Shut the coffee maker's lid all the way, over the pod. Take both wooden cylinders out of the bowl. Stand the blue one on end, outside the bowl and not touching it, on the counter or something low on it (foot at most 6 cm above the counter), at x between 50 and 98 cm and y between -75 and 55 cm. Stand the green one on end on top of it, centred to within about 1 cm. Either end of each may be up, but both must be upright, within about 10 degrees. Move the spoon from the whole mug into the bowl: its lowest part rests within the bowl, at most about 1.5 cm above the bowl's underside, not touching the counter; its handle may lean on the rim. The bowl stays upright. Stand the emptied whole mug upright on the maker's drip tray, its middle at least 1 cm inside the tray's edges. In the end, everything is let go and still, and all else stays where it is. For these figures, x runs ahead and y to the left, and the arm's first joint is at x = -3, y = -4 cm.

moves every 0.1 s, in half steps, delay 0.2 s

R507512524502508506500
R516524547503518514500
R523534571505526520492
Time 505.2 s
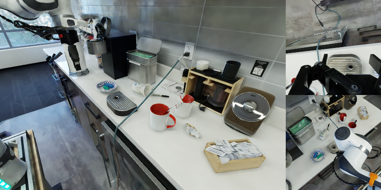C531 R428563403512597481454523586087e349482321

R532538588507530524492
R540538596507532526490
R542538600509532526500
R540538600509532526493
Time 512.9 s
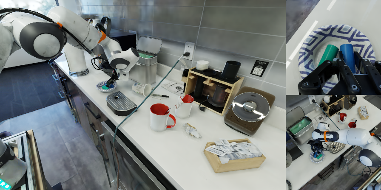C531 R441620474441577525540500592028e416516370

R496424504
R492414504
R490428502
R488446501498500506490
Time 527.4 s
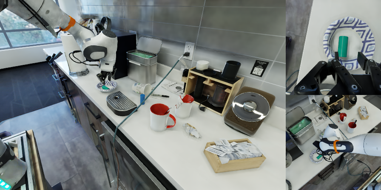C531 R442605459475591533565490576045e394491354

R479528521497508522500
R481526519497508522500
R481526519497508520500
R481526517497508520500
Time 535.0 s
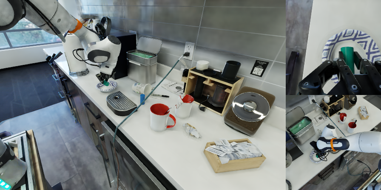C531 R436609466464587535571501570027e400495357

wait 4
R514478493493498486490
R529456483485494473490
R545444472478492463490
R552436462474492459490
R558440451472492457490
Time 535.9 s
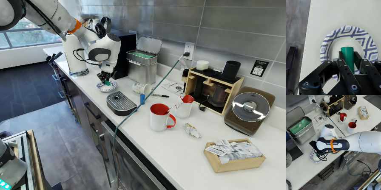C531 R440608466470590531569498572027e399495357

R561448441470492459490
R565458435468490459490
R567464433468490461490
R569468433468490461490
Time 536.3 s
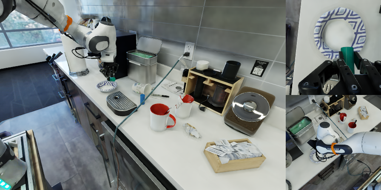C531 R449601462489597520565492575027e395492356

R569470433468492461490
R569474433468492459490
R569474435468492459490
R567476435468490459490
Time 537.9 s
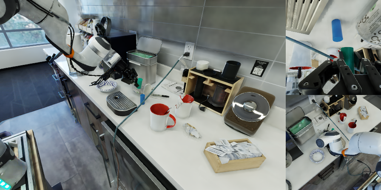C531 R499596431572565476537494593027e396494360

R513512473483498481490
R505516474485498483490
R501516478487500487490
R497514480488500489490
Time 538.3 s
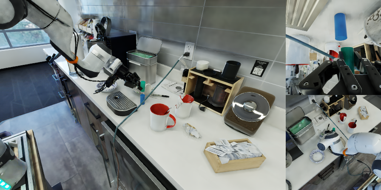C531 R503600428579555474534496594027e398497362

R495512482490500492490
R495512482492500494490
R495510482494502496490
R493508482494502498490
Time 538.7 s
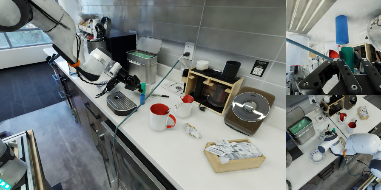C531 R504602428582551473533497594027e399498364

R493504482494502498490
R493502482494502498490
R493498484494502498490
R493496484494502498490
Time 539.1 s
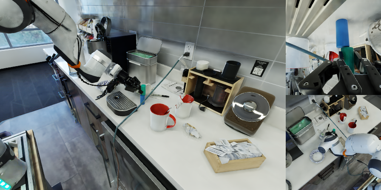C531 R504605428582550473533497594027e400499365

R493496484494502498490
R495496484494502498490
R493496484494500500490
R493498488
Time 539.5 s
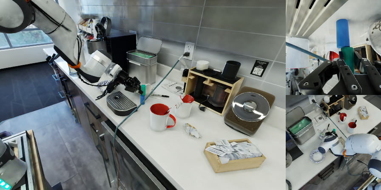C531 R504605428582550473533497594027e400500365

R494496492e486494503
R496496494e488494501
R494496496
R494498500
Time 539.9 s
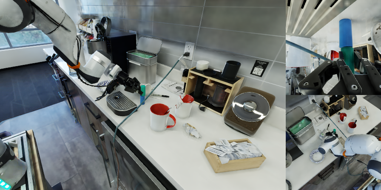C531 R504605426583548471533499594027e399499366

R496498500
hold
hold
hold
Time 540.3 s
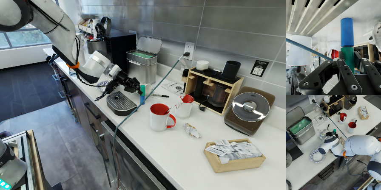C531 R504604426583548471534500594027e398499366

hold
hold
hold
hold
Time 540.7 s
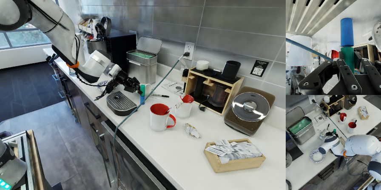C531 R503604426582549471533500594027e398499366

hold
R500504500
R500506500
R500506500
R502506500
R502504502500500498523
R502504502500500498523
R502504502500500498523
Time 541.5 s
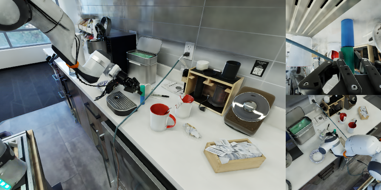C531 R503605425582549471533500594027e398499366

R502504502500500498516
R502504502500500498506
R502504502
R502502502
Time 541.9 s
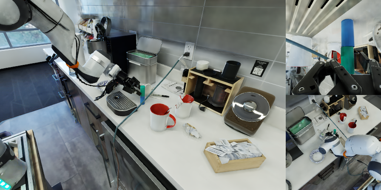C531 R503605425582549471533500594050e398499366

R504502502
R504502502
R504500502
R504500502
R504498502
R490472508
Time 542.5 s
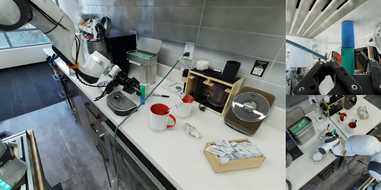C531 R503606425582549471533500594050e398499366

R475448513
R463422512502504504500
R456402506504508508500
R461396484505512516500
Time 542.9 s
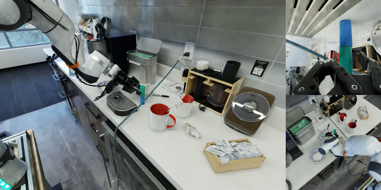C531 R502604427583549472532499595050e397498366

R470396465507512520500
R487408439507512522500
R500422420507512524500
R510442406507512526500
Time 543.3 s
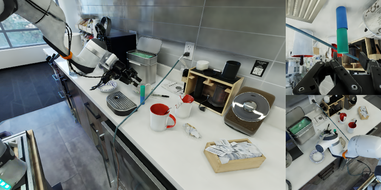C531 R499590428579554471537496593050e392493361

R516456405509510526500
R522466407511508527500
R524474411511508527500
R528478413513508527500
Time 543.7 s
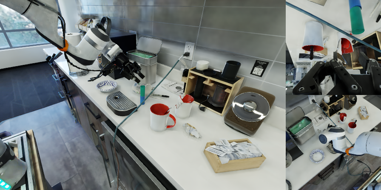C531 R503580416571562467545496589050e389489353

R528482415513506527500
R532484419513506525500
R536486422513506525500
R539488424513506523500
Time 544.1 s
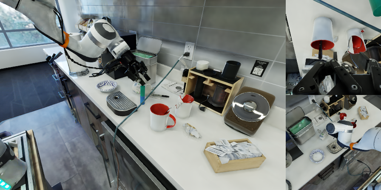C531 R509578405563569466550496586050e389487348

R543488426515508523500
R547492428515508523500
R549494430515508523500
R553500434515506523495
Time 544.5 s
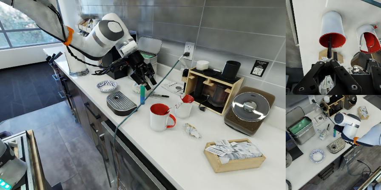C531 R516577390553578467556497583050e391487344

R557508439515506523495
R546510462511502517500
R543516468509502514500
R539520476509502514500
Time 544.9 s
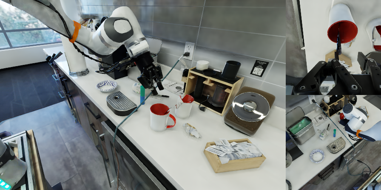C531 R521576379544584468561498579045e393487342

R537520476509502514500
R533514481507502512500
R529516487508500510500
R520518493508500508500
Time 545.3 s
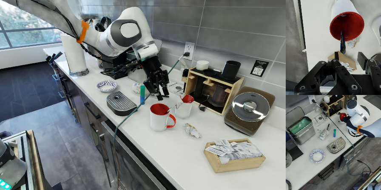C531 R526580372538588470564499577045e397489343

R516520497506500508500
R516520497506500508500
R516518499506500508500
R516516499508498508500
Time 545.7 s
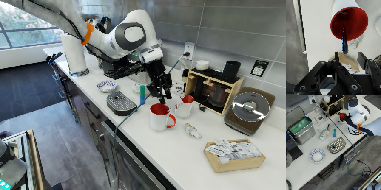C531 R529582370535589471565500576045e400491343

R516514497508498506500
R516512497506498506500
R514508501506498504500
R512504505506498504500
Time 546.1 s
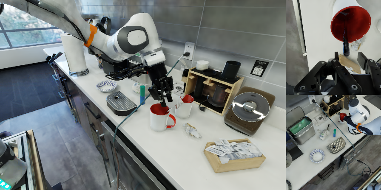C531 R530585369533590471566500575045e402492344

R510500506506498504500
R510498506506496504500
R510498506506496504500
R508498506506496504500
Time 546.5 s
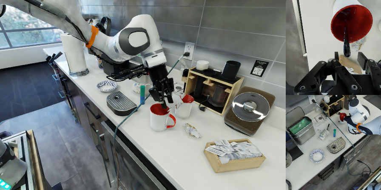C531 R530586368532590471566501575045e403492344

R508498504
R506500504
R502502504
R498502504
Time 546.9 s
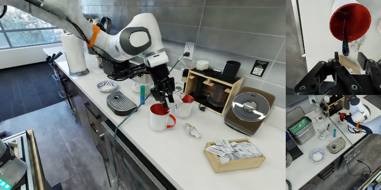C531 R531586368531591473565500576045e403493344

R498500504
hold
hold
hold
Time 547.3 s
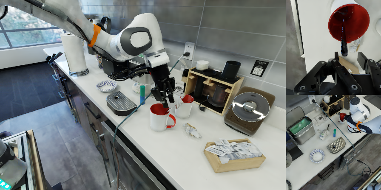C531 R531586369531591474565500576045e404493344

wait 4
R494512498500504500500
R492522498500506500500
R492536496500508500500
R494546494500510500500
R496546494500512498500
R498540492500512498500
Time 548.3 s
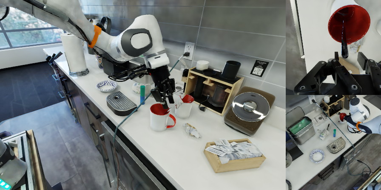C531 R531588369530592473566500575045e405493344

R500528494500508496500
R504518494500506494500
R504510496500504494500
R504506496500504494500
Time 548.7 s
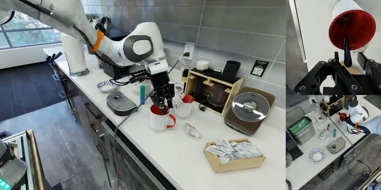C531 R531594369527592472569502573045e407495345

R504504496500502494500
R504504496500502494500
R504504496500502494460
R502504496500502494460
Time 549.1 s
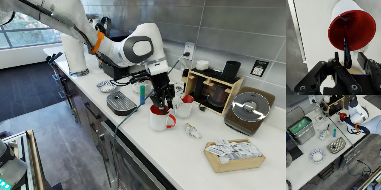C531 R531594369527592472569501572045e407495345

R500504494498502496460
R498502494498502498467
R498502496498500498477
R498500498498500498482
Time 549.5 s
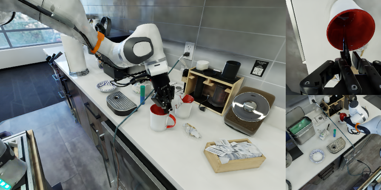C531 R531594369529592473570500572022e407495345

R496500498498500498482
R496500498498500500482
R494500498
R494500500
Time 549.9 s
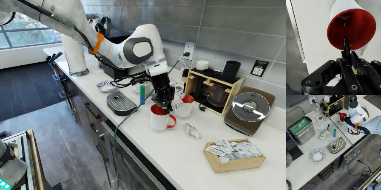C531 R532594368530591472570499572017e407495345

R494500500
R494500500
R494486500
R496472500
R498446498
R500422496
R502402494
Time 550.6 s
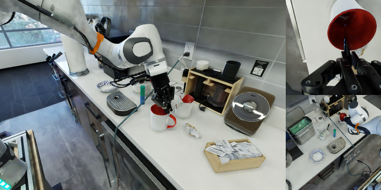C531 R532594368530591472570499572017e406495345

R504392494
R506390496
R508394498500498506490
R508398500502498506490
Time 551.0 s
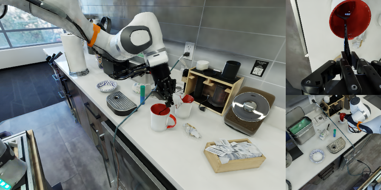C531 R532585367531591471571498571017e404493344

R508400504504496506490
R506428506504496508490
R504452508504496508490
R502476508504498508490
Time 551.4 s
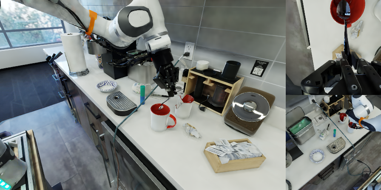C531 R533569365532590470571498571017e401491342

R502488510502498508490
R502490510502498508490
R504488510504498508490
R505488512504498506490
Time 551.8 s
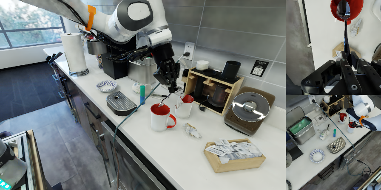C531 R533566365532590470571499571017e400490342

R510492510
R510498506
R508502502
R506504498
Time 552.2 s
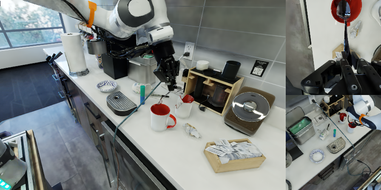C531 R532565366529591472570500571017e401491342

R502502496
hold
hold
R498496502
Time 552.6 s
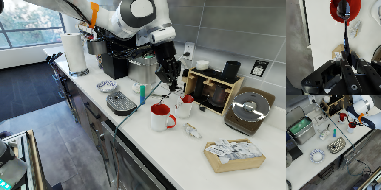C531 R534565366529592472570500571017e402492343

R496498502
R496498500
hold
R496498498
R496498498
hold
R488476509502498502490
R479454521506498504490
R464452542508496508490
R453456560510496510490
R447478572508496510490
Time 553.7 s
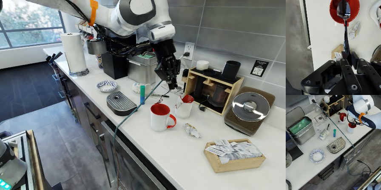C531 R532563368528592473570500572017e402491342

R444496578508496510490
R442510577508498510490
R443518575508500510490
R443522571508500510490
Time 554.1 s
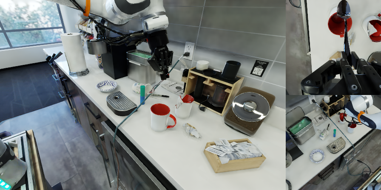C531 R526558376524595478568500573017e399490343

R441524569508502510490
R439530567508502510490
R437534567508504510490
R437538565510504508490
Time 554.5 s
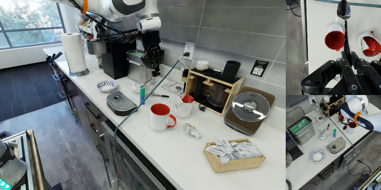C531 R517561390518597484565500576017e398490344

R437538565510504508490
R437540563508504508490
R439538563508502508490
R439540565510502508490
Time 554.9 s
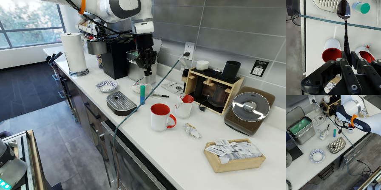C531 R509565401512599489564501576017e397490346

R441542565510504508490
R445544566510504508490
R447548566510504506490
R451550568510504506490
